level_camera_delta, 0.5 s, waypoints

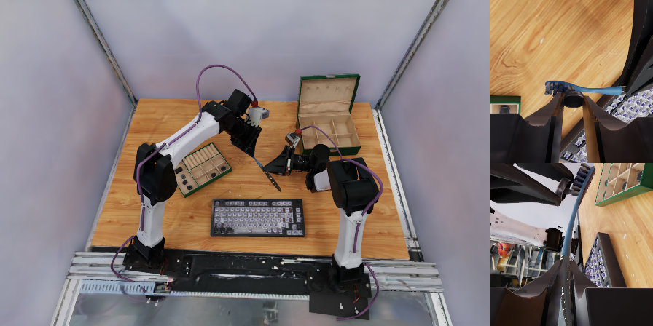R 55 832 475, -98 -2 17, 3 96 27, 9. L 1 806 529, 52 84 13, 65 -30 -70, 19. Camera 954, -2 86 51, 100 3 0

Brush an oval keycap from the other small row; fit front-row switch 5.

R500500500500500500491 L502502500498498499481
